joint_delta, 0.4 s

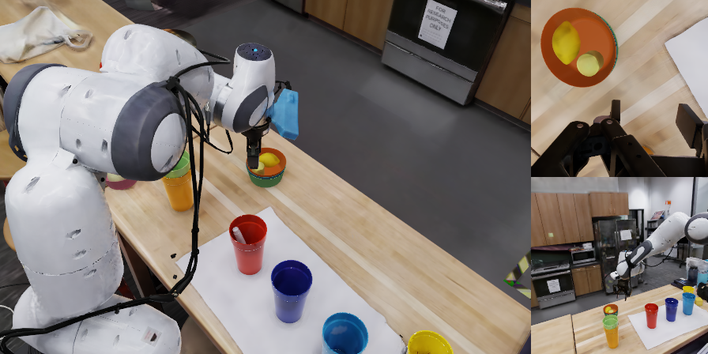R joints 19 8 -5 -126 7 142 -117, 561 153 188, 11 11 -99, -81 -57 -16, 57. Camera -75 -370 972, 55 42 -72, 61 -79 0

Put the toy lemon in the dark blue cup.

R547702485647362637543499
